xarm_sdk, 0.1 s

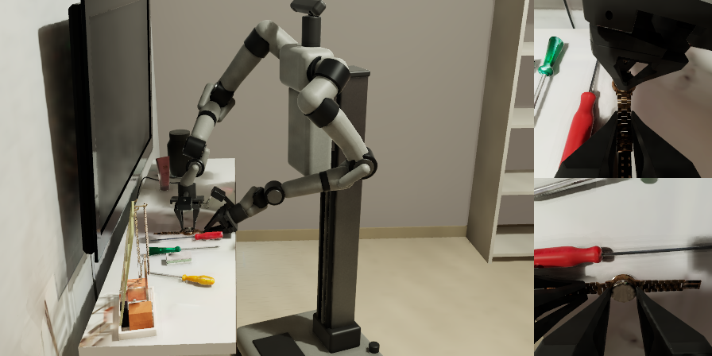R 451 15 26, 6 18 -98, 94 -33 -1, 33. L 392 35 13, 82 -28 -50, -32 -95 0, 17. Base. Camera 860 1730 824, -34 -87 -34, -93 37 0
right.set_servo_cartesian([450.6, 14.6, 26.1, -179.7, -10.9, 70.6])
right.set_gripper_position(314)
left.set_servo_cartesian([391.7, 35.0, 12.5, -180.0, -60.3, -18.9])
left.set_gripper_position(159)
base.move(0.0, 0.0, 0.0)

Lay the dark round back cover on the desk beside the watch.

right.set_servo_cartesian([448.6, 11.1, 31.1, -179.7, -12.4, 70.2])
right.set_gripper_position(212)
left.set_servo_cartesian([389.4, 31.2, 11.9, -180.9, -60.1, -18.3])
left.set_gripper_position(107)
